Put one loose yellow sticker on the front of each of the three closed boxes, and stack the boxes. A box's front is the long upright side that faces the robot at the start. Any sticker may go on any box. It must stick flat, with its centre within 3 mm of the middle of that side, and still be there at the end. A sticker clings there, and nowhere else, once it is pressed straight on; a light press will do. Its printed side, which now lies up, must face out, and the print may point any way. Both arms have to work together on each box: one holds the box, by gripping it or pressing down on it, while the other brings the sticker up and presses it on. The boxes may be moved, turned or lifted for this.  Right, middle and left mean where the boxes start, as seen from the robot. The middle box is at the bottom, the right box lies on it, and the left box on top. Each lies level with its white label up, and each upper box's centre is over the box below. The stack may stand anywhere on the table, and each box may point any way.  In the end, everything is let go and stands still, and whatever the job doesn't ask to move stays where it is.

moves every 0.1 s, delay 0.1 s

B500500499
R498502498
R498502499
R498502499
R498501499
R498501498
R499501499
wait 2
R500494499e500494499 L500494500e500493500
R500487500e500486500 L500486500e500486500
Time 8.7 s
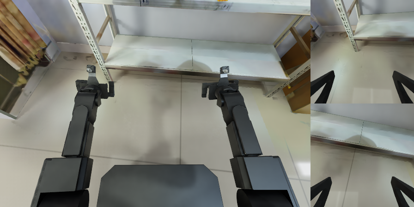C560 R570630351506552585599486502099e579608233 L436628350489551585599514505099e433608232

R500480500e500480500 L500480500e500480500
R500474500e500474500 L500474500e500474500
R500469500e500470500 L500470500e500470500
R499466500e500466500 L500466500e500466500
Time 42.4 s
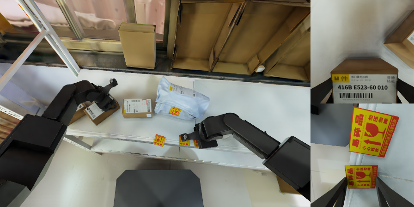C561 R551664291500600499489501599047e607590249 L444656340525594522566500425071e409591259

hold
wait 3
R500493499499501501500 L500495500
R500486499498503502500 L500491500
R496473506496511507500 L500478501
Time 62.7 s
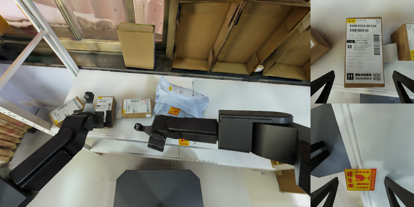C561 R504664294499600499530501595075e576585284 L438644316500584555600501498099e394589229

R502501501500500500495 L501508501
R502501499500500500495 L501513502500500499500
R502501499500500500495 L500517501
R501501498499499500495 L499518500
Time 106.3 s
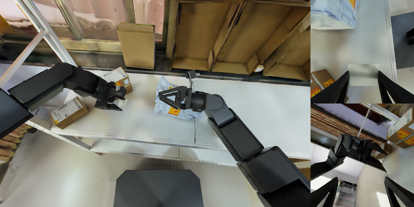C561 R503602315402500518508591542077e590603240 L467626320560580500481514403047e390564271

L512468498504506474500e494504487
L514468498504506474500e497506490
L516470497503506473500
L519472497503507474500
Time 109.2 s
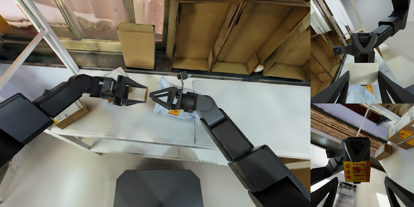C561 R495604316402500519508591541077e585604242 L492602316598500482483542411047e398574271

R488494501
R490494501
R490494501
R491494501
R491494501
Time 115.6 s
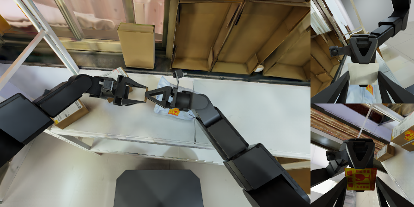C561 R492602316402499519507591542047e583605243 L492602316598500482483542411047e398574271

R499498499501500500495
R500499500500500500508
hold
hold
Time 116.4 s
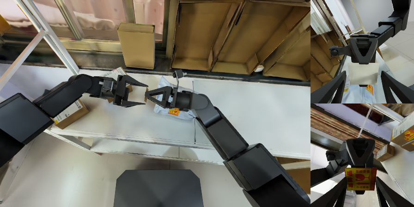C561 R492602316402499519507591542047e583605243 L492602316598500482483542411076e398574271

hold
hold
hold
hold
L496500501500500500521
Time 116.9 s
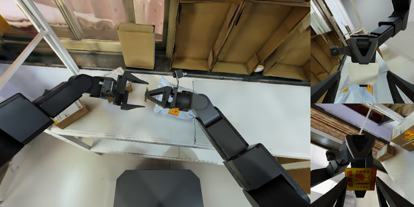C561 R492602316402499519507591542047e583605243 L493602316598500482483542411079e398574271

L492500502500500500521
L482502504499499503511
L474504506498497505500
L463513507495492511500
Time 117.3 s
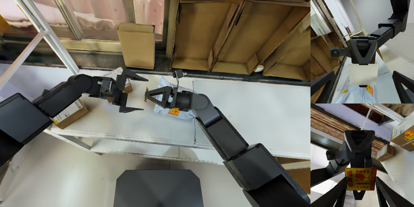C561 R492602316402499519507591542047e583605243 L489602316598500482483541410099e396573270

L459519507493488516500
L458525503491487518500
L460530498490487519500
L463531496490488519500
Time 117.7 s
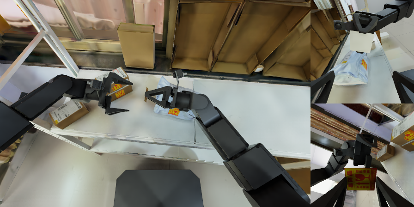C561 R492602316402499519507591542047e583605243 L474613318597525499492526404099e389569263

L464529496490488518500
L464530497491487519500
L463532497491487519500
L461530498490487519500
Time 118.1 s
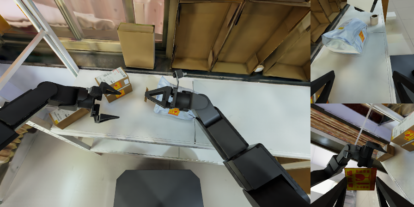C561 R492602316402499519507591542047e583605243 L461626317585551510505511401099e384568257

L459527501490486519500
L453523506491486519500
L449520507490486520500
L447512513490485520500
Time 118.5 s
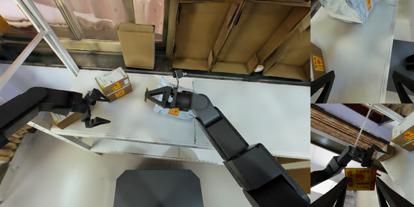C561 R492602316402499519507591542047e583605243 L446636318565574515522500403099e382566254

L448505516490486520500
L449497521491487520500
L450490525492487520500
L452490523492487519500e499490511
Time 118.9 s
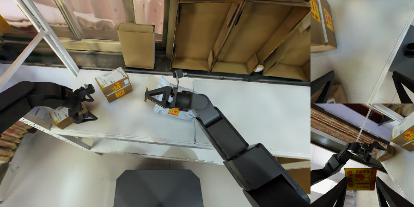C561 R492602316402499519507591542047e583605243 L428638324539591512542494409099e381563256

L453491520492487518500e501492512
L459492521493487516500
L466491523494489514500
L474498519495491512500
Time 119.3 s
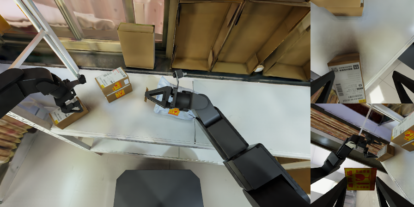C561 R492602316402499519507591542047e583605243 L411635330513599505557497418099e381560261

L475506514494492511500
L482514507495494508500
L489518506498496505500
L495518501499498503500
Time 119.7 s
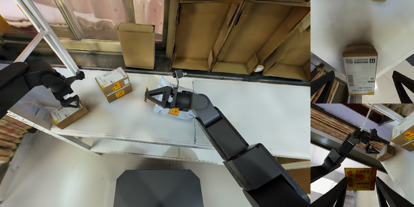C561 R492602316402499519507591542047e583605243 L405640334502600500564499423099e385561266

L497515501
L497510500
L496507499
L496503500
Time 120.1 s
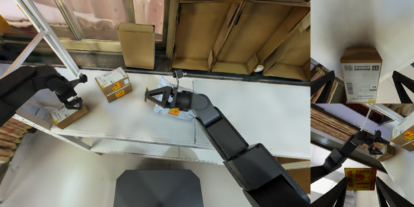C561 R492602316402499519507591542047e583605243 L405644334501600500565499424099e387562268

L496501500
L497500500
L497500500
L497500500
L498500500
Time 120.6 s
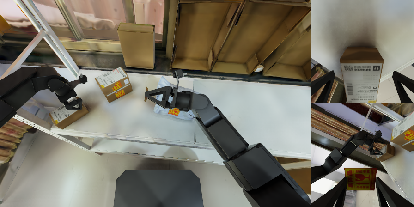C561 R492602316402499519507591542047e583605243 L404645334501600500565499424099e387563268

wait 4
L499498501
L499498501
L499498501
hold
hold
hold
L500501501
L500503502500501500500
L500508502
L503513502499502500500
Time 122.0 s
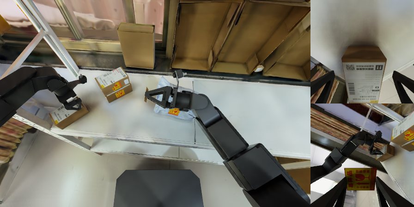C561 R492602316402499519507591542047e583605243 L403646335500600500565500424099e388563269

L504517500
L503518500
L501516499
L501514499
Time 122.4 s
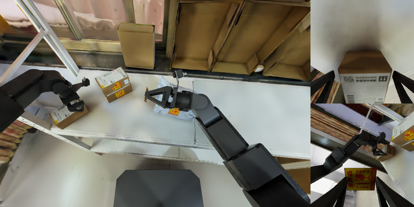C561 R492602316402499519507591542047e583605243 L404652335500600500564500423099e391564271

L502510499
L502508499
L502506500
L502505500
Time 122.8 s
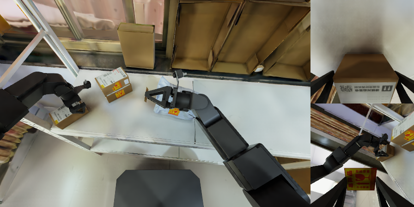C561 R492602316402499519507591542047e583605243 L403655335499600499564500423099e392565273

L503502500500500499460
L503501500500500499460
L503500500500500499471
L502500500500500499483
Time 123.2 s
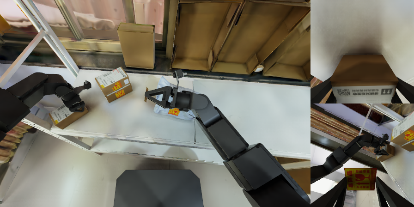C561 R492602316402499519507591542047e583605243 L403656335500600499564500423073e393565273

L502500500500500499483
L502500500500500499483
L502500500
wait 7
L501497500
L502493500
L504484500
L504475502
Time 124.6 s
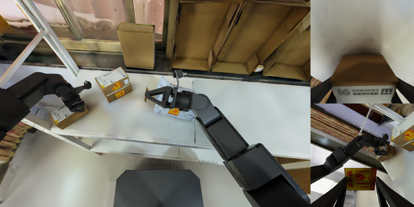C561 R492602316402499519507591542047e583605243 L406654335501600497564497423073e392565272

L504464503502498499490
L501458501500495499490
R501499500499500500500 L508451499500495498490
R502499501498501499500 L517447499500494496490
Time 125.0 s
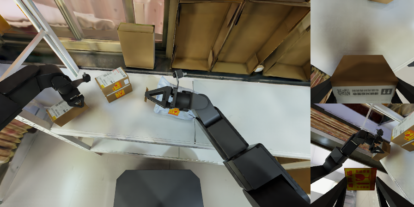C561 R492602316402499519507591541047e583605243 L409640335504600495569494428073e388563269

R505499503496502498500 L529453492500495495490
R508497505494503497500 L537461486500495496490
R513496508492505496500 L546474478499495496490e491494491
R516495508491505495500 L551481476499496495490e494493495
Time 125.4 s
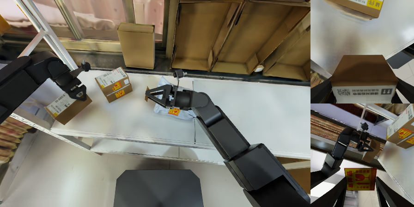C561 R494603319403507523514594531047e584605243 L425626330513599493578485439073e385563265

R517494510489506494500 L549486478497498497490
R517495512488506493500 L554485488498496495490
R514494513489506494500 L559487501498495494490
R511493516490506494500 L562486508498496493490e523504530
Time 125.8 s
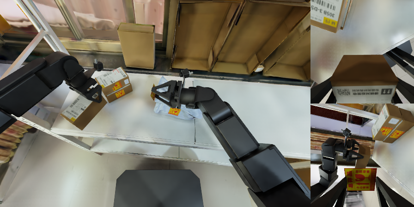C561 R499606322407522529526596508047e586604244 L444622325518598489582479446073e388564268

R504493515492505495500 L556486520498494494490e525496537
R498495514492505496500 L545483529499495498490
R492497510492505496500 L545485533498493495490
R487496506494503497500 L545490530496492495490
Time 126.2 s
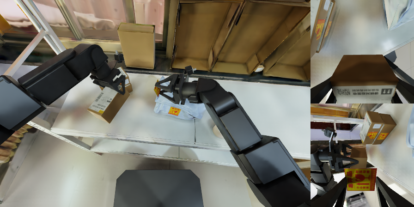C561 R503608328413536533535593490047e585603248 L466618334528595488584470454073e400565281

R481493504498501500500 L536492528497492497490e529487533
R478496503499500501500 L531490527498493497490e523480531
R482500503 L517492523499495501490
R484501504 L515495518498495499490
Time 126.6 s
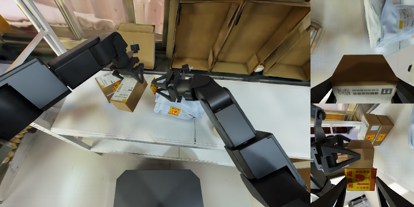C561 R498607329413537533535593487047e582603251 L481615344534593487586464464073e412563291

R488502504 L512497511498497499490
R490502502 L507495509e504481513
R492500501 L499495507e498480510
R493499501 L490496506502499504490
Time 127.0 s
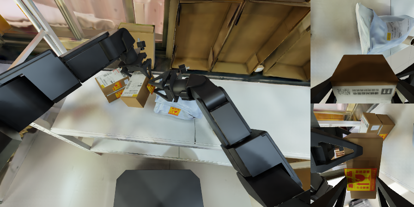C561 R496608330414538533536592486047e580603253 L488614346536592485585461465073e416561295

R494498501 L489499504
R494498501 L490500502
R495498500 L491499502
R497500500 L492499501
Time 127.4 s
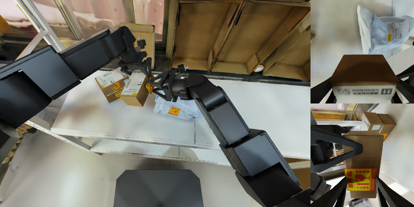C561 R495608330413537533535593487047e579603253 L487614346536592486586461466073e416559296

L494499501
L497499501
hold
hold
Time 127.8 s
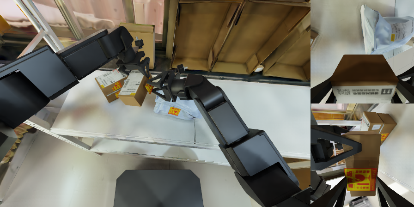C561 R494608330413538533535593486047e579603253 L485614347535593486587462467073e415559296

R499500500
R497502499
R495503499
R495504499
R496504499
R498503500
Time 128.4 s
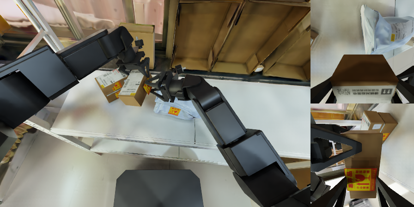C561 R493609330413538533535593487047e578603253 L485614347535593486587462467073e415559296

hold
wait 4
R499501500
R497502500
R495502500
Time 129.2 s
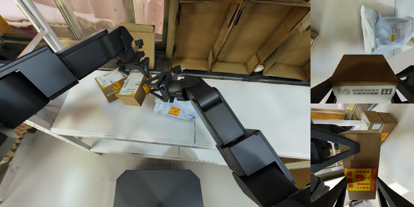C561 R492610330413538533535593486047e577604253 L485614347535593486587462467073e415559296

R493503501
R493503503
R493502502
R495501502
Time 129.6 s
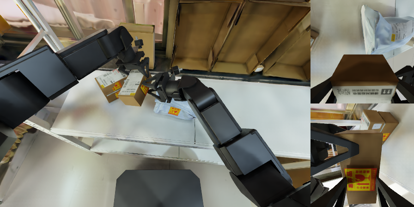C561 R490611331413537533535593486047e575604254 L485614347535593486587462467073e415559296

R498501500
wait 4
R498501500
R497501501
R497501501
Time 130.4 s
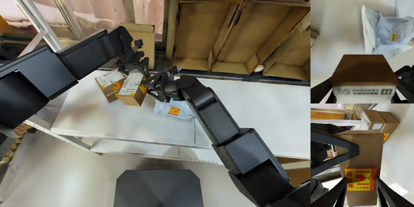C561 R489611331413537533535593487047e575604254 L484614347535593486587462468073e415559296

R498501500
L502499499
L502499499
L502499499
L502499499
L502499499
L502499499
R500500500500500500514 L502499500
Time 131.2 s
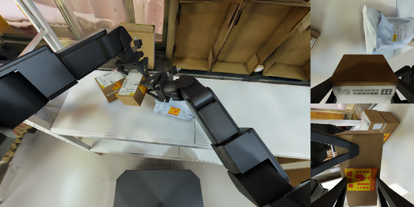C561 R488611332413537533535593487047e574604255 L484615347535593487587463468073e415559296

R500500500500500500509 L502499500
L502499499
R500502499 L502499499
R500502499 L502499499
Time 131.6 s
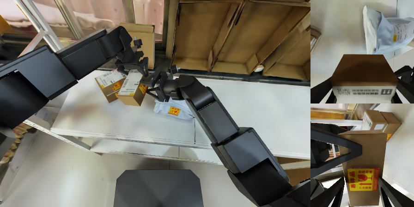C561 R488610332413537533535593487056e574604255 L484615347535593487587463468073e415559296

L502499499
L502499499
L502499499
L502499499
L502499499
L502499499
R501502499 L502499499
L502499499
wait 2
R501501499 L502499499
R502501499
R503500499 L502499499
R504500499
R504500499
R504499500
R504499500
R504499500
R504500500
R504499500
R504499500
R504499500
R504499500
R504499500
R505498500
R506498499
R506497499
R506497499
R507497499
R507497500
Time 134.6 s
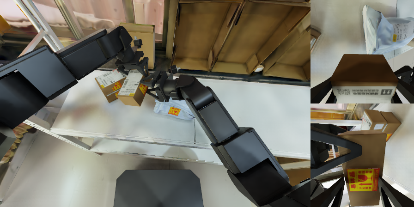C561 R488610332413537533535593487056e574604255 L484614347535593487587463468073e415559296

R507498500
R506498500
R507498500
R506498500
R506498500
R506497500
R506497499
R507498499
R508498498
R509499498
R509498498
R508498498
R507498498
R507498498
R507498498
R507498498
R507498498
R507498498
R507498498
R507498498
R508498498
R510497497
R511498497
R511498497
R510498497 L497501501
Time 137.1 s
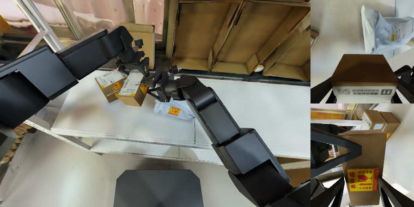C561 R489610331413537533535593487056e575604254 L485614347535593487587462468073e415559296

R509498498 L497501501
R509498498 L496501501
R509498498 L496501501
R509498498 L497501501
R508498500 L496501501
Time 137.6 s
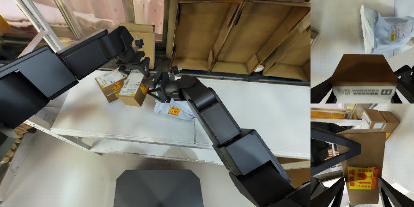C561 R490610330413537533535593487056e575604254 L485614346535593486587462467073e415559296

R505499501 L496501501
R503499500 L496501501
L496501501
L496501501
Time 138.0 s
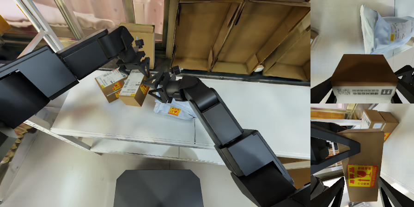C561 R491610330413537533535593488056e576604253 L485614346535593486587462467073e415559296

L497501501
L498501501
L498500501
hold
R505498499500500500528
R510496497500500500528
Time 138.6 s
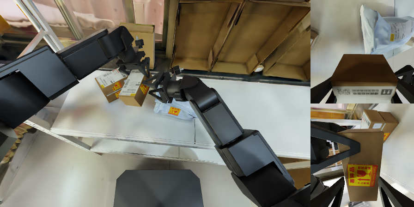C561 R491610330413537532535593488068e578604252 L485614346535593486587462467073e415559296

R524491494500500500516
R535487491 Le498485506
R545487493 L495499503501502501490e497479508
R547488493 L485498508502506506490
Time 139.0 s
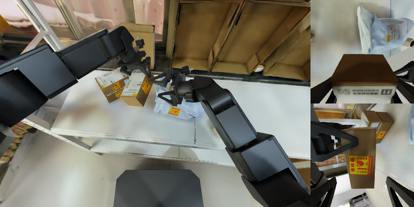C561 R504606326413537531535593487083e586602248 L485614347534593486586463465073e415556297

R539491495 L480495514503508505490
R532494497 L474495519504512506490
R519495498 L465493525506514508490e499467511
R513497499e504499493 L460492530507513509490e501463512
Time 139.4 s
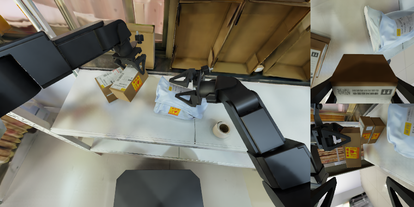C561 R518604325413538532535593486083e595600243 L477611353525596487579472445073e415548301

R504497500e499501496 L459494529506513510490
R500498501 L464497527506512508490
R497499501 L470505522505510507490
R497499501 L475508521504510506490
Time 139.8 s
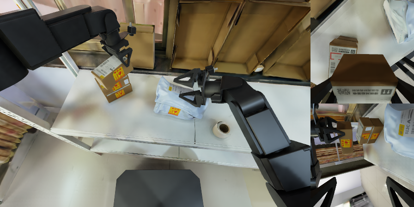C561 R519604324413537532535593486083e596600242 L461609364510599494568489428073e416538304

R497499501 L484513517504510505490e520488511
R497499501 L489516516504508505490e522491511
R497498500 L492519509503508505490
R498499500 L499521506502505502490
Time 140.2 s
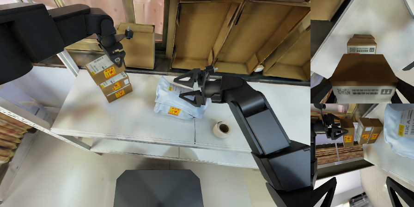C561 R520604324413538532535593486083e596600242 L455615370501600499557499418073e422536307

L502522501
L503521499
L503519497
L501518497
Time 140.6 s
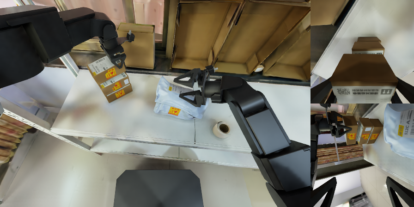C561 R520604324413538532535593487083e596600242 L455620371500600501555501416073e426537309

L502513498
L504509498
L505507497
L504506497
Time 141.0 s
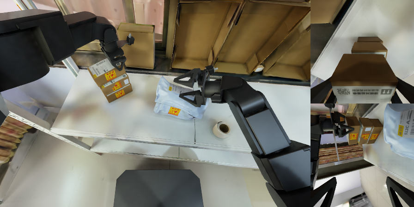C561 R520604324413538532535593487083e596600242 L455622372500600501555501417073e428539309

L505506497
L505506497
L504504497
L503502498
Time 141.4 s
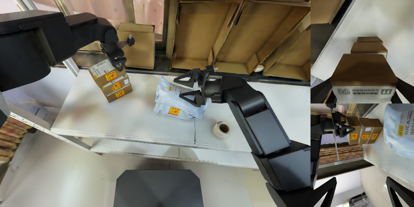C561 R520604324413538532535593487083e596600242 L455623371499600500555501416073e429539309

L502502498
L502502499
L502501499
hold
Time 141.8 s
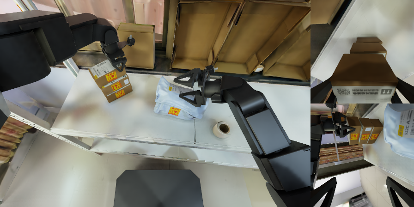C561 R520604324413538532535593487083e596600242 L455623371500600500555500416073e429539309

hold
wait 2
L501500499500500500528
L501500500500500500528
L500500500500500500521
